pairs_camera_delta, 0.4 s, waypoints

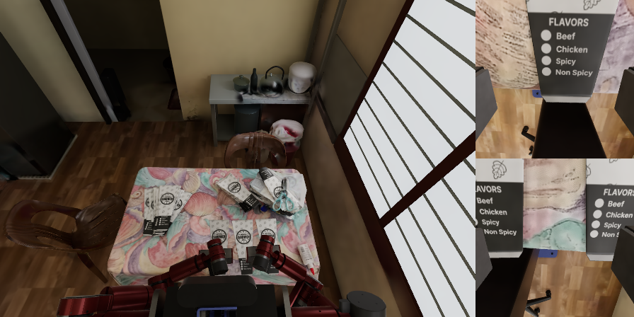R 109 491 1134, -2 62 78, 100 -4 6, 73. L -100 507 1137, -3 63 78, 100 -4 7, 73. Camera 1258, 2 -64 -76

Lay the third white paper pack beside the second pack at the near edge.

R: position x=+0 y=+0 z=+0 rotation rx=+0.0 ry=-0.1 rz=+0.0 grip=-1 | L: position x=-3 y=-14 z=-15 rotation rx=+0.2 ry=+0.3 rz=-0.3 grip=-1
